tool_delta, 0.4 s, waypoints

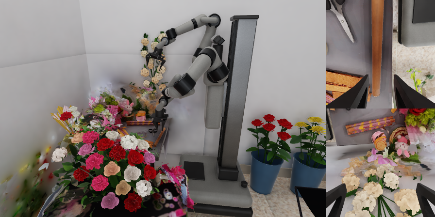R -67 203 1404, -29 96 4, -95 -29 13, 89. L -20 552 1138, 1 100 0, 98 -1 -21, 32. Camera 631, 0 34 94, 100 0 0

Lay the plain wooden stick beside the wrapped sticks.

L523492529501500504499
